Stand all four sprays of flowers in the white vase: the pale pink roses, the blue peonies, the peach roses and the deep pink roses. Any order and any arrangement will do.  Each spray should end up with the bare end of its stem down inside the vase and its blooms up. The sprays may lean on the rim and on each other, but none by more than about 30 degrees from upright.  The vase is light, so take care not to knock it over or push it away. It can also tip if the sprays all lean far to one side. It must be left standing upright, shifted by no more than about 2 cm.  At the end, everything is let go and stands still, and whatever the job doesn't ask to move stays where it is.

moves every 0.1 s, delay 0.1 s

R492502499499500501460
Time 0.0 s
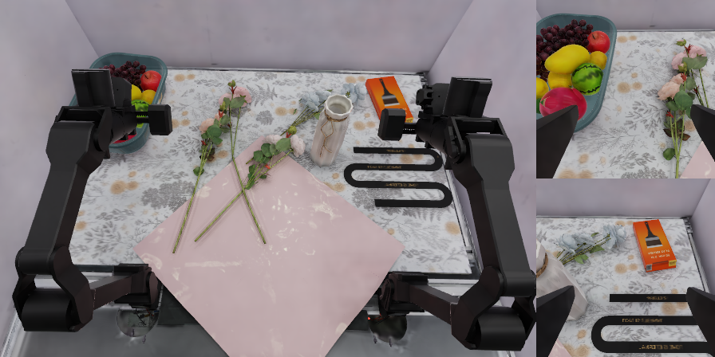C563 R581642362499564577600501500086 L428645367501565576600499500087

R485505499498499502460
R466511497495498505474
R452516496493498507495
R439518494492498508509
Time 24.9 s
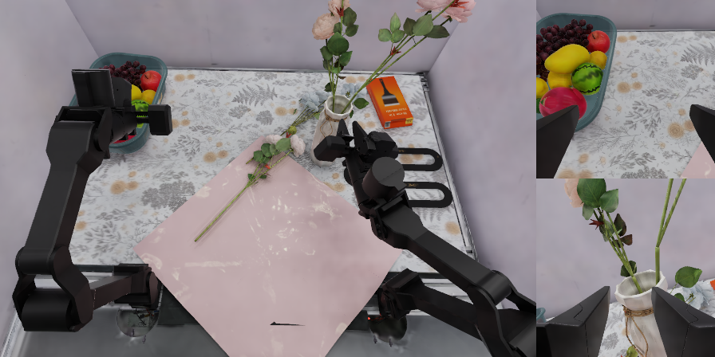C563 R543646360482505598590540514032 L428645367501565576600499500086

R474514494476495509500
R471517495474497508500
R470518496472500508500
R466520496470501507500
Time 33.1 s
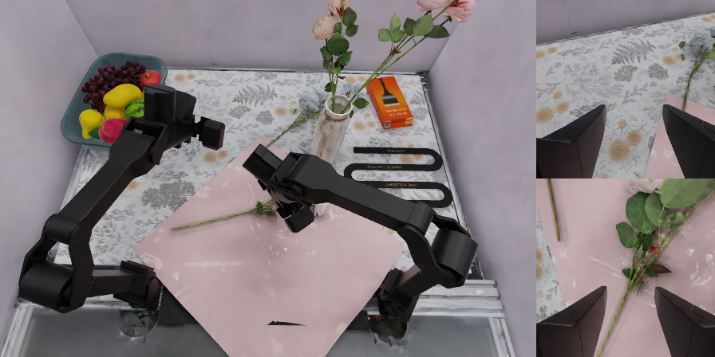C563 R508680330482591538563540433036 L467663376537557573591494459044

R521480497521477497500 L565532517506520498500
R521481497521477496500 L564534517506518498500
R521481496521477496500 L562536518506517499500
R521482496521478495500 L553540519505513499500
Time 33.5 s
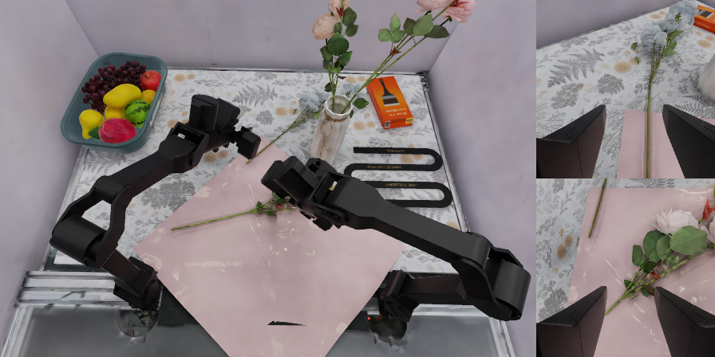C563 R515672328472580553580550466036 L490675381554552566579496439044

R521482496522479495500 L546542520505510499500
R521482495522479494500 L528534516503505499500
R521481495522479494500 L514524511
R520483495523480492500 L504511506
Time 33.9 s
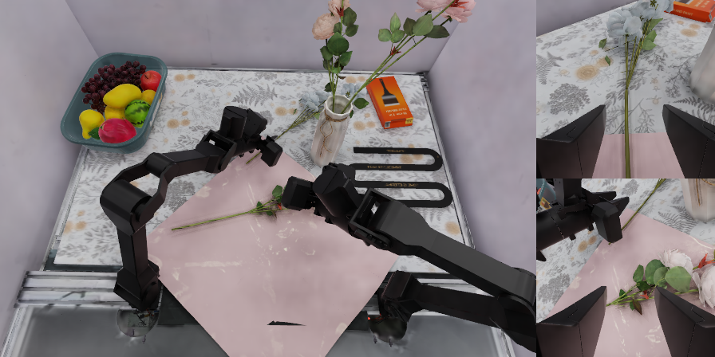C563 R525664326458563565588546512036 L505692387562548562571498430044

R520483495523481492500 L501503503
R519484494523482491500
R519483494523483491500
R518484493524484489500
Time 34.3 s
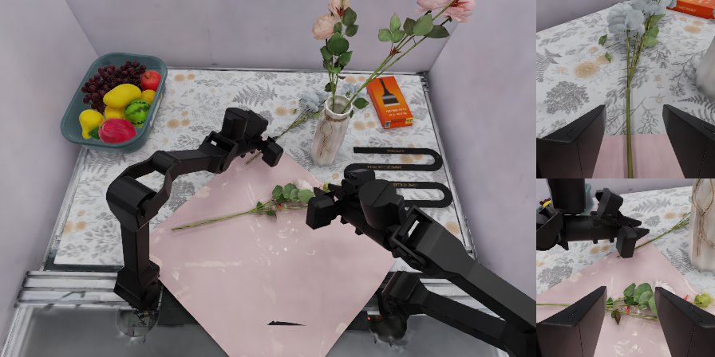C563 R532658325448549570586530542036 L505693388562548562571498430044

R518484493525485489500
R513489494520489491500
R510492496514492493500
R505497498506496497500
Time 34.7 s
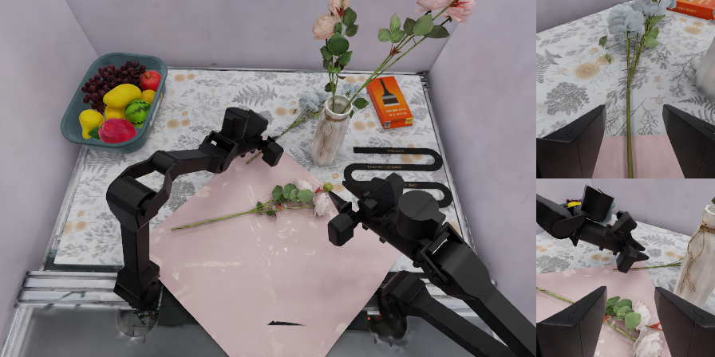C563 R539652323441535573578501563036 L505693388562548562571498430044

R501499499
hold
hold
hold
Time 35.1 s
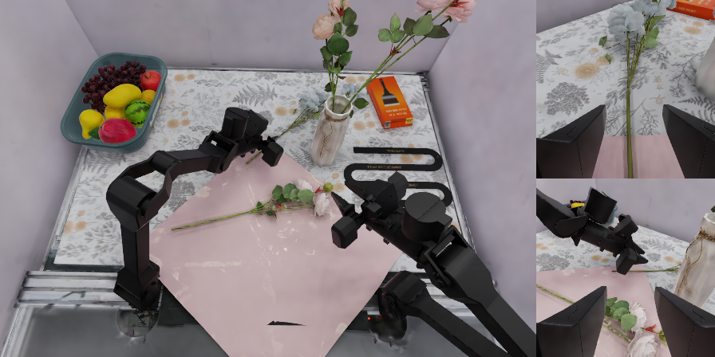C563 R539652322439535572576499565036 L505693388562548562571498430044

hold
L504506505500500500487
L508513510500501501487
L510521515
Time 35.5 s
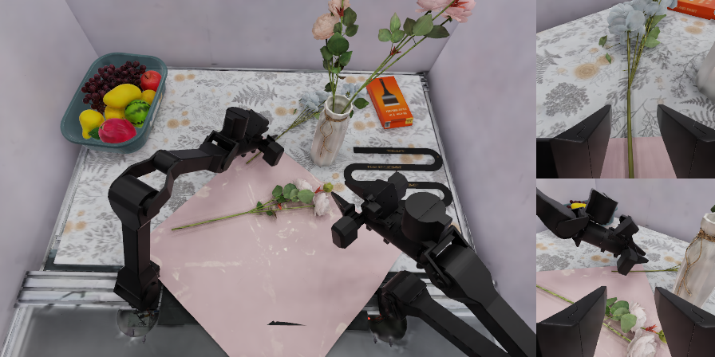C563 R539652322439535572576499565036 L506695389562548562571498430031

L512527516501500500505
L511526513
L509522510
L506515507
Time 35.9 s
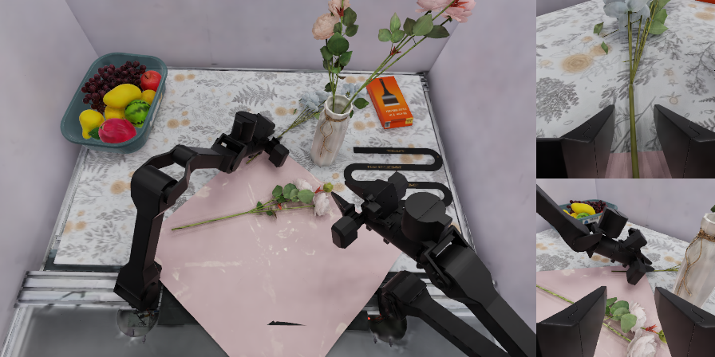C563 R539652322439535572576499565036 L511706395563548562571499429030

L504512505
L502506503
L501503502
hold
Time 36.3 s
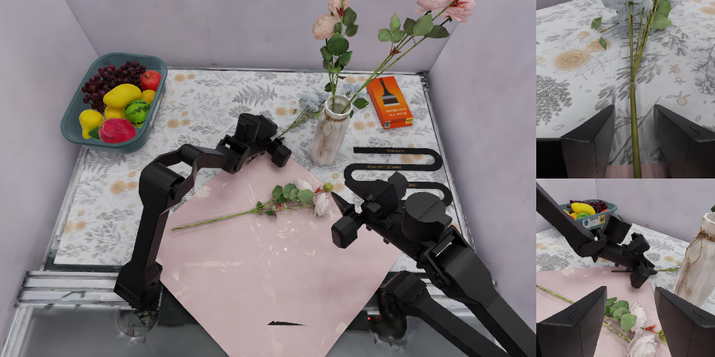C563 R539652322439535572576499565036 L512708396563547562571499429030

L500502500
hold
L499503500
L499502499
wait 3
R500500500500500500508 L500501500500500500471
R501500500500500500508 L500501500500500500471
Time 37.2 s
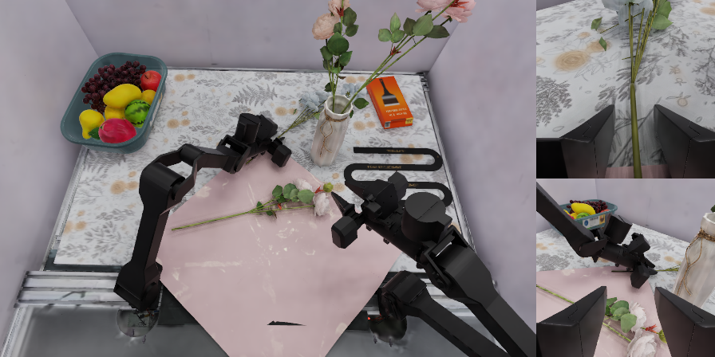C563 R539652322439535572576499565039 L512708397563546563571499430016

R500500500500500500505 L500500500500501500484
hold
hold
hold
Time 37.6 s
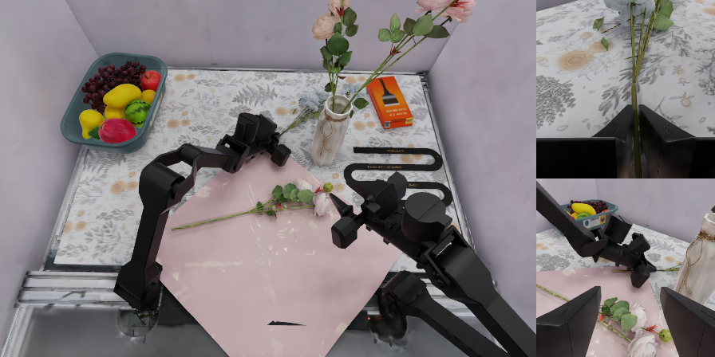C563 R539652322439534572576499565045 L512708397563546563571499430003

L500492499
L500485499
L500469499
L499454500501499499498
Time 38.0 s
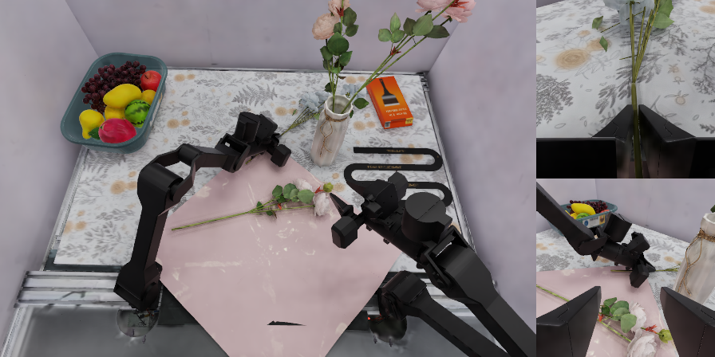C563 R539652322439534572576499565045 L512705395562549561571498429003

L493439493503494490498
L486433486506489482498
L481437480506487475498
L480440478507487472498
